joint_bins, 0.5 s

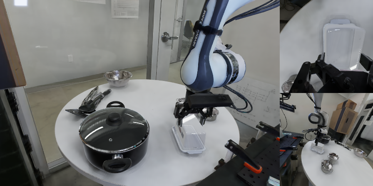R joints 19 23 -5 -154 27 177 18, 382 51 85, 0 0 -100, 49 87 0, 78. Camera 33 541 504, 74 -51 -44, -56 -83 2

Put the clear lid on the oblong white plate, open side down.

127 130 130 129 128 130 128 121
